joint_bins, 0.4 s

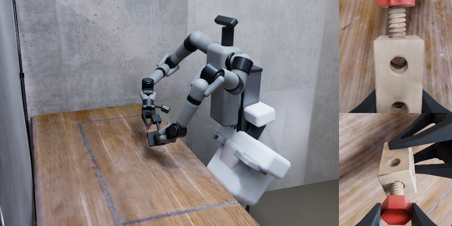R joints -31 49 -51 -113 -50 -27 -36, 410 7 115, 20 64 -74, 17 72 67, 23. L joints 59 165 37 -109 84 -42 -25, 410 69 58, 9 -84 -53, -100 -6 -7, 30. Camera 927 1693 824, -33 -88 -34, -94 35 0

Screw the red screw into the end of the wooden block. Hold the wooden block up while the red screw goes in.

127 127 128 129 128 128 128 0 128 129 128 128 129 127 128 0
